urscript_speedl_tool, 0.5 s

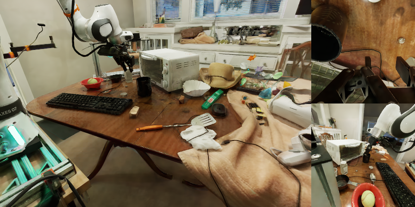R -171 243 945, 18 94 29, -85 0 53, 45. Camera 378, -2 45 89, 100 4 0

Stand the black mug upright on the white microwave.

speedl(in_tool([0.029, -0.106, 0.015, 0.04, 0.01, 0.13]), a=5)
rq_move(126)
